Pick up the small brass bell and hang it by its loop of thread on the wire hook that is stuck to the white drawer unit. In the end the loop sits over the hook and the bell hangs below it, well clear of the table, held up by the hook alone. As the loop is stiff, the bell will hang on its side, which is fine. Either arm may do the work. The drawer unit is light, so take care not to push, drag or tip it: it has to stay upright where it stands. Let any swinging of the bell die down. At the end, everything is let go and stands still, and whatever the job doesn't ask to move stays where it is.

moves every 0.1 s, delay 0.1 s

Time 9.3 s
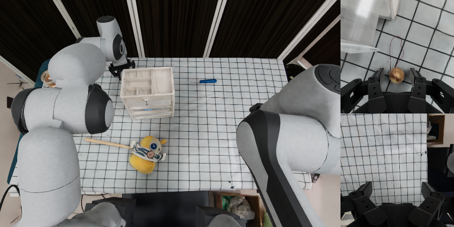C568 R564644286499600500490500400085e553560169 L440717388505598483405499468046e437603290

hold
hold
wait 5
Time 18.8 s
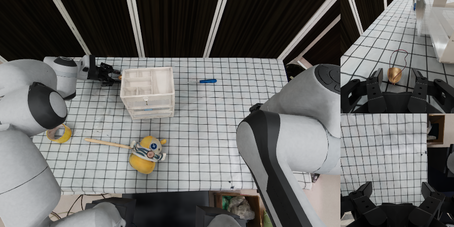C568 R564644287499600500490500400085e553560169 L433715387584552516519498402050e406606288

L506506507501498502494
L504505507
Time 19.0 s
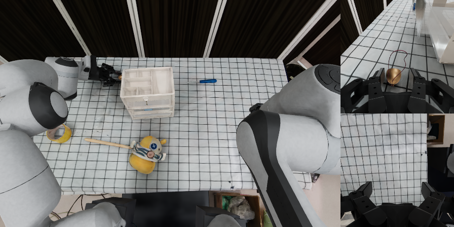C568 R564644287499600500490500400085e553560169 L434715387584552515519498402044e407606288

L503504507501498502460
L502503507501498502460
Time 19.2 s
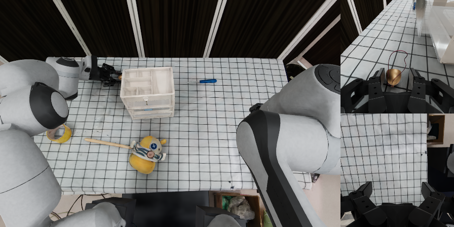C568 R564644287499600500490500400085e553560169 L434716387584553515519498402043e407607288

L502503507501498501460
L502502506501499501473
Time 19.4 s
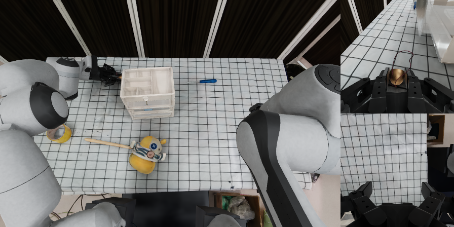C568 R564644287499600500490500400085e553560169 L434716387583553516519499402027e407607288

L502502504501499501474
L501502503500499500474
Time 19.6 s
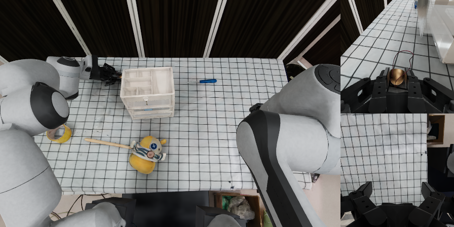C568 R564644287499600500490500400085e553560169 L435716388583554516520500402026e407607288

L500502502500499500474
L500502501
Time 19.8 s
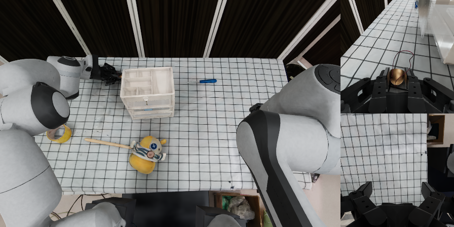C568 R564644287499600500490500400085e553560169 L435716389583554516520500402026e408607288

L500502501
L499502501
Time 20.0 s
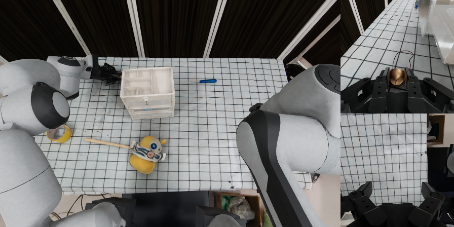C568 R564644287499600500490500400085e553560169 L435716389583554517520500402026e408607288

L499502500
L499502500
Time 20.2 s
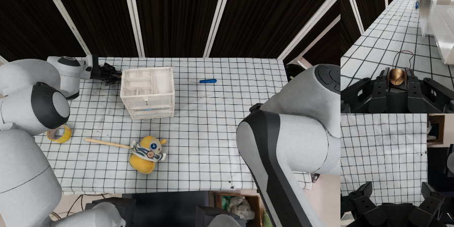C568 R564644287499600500490500400085e553560169 L435716389583553517520499402026e408607288

L499502500
L499502500
L499502500
L499502500
L499502500
L499502500
L499502500
L495491496500499501490
L492479493500497502490
L488463480498492504490
L486447465496487507490
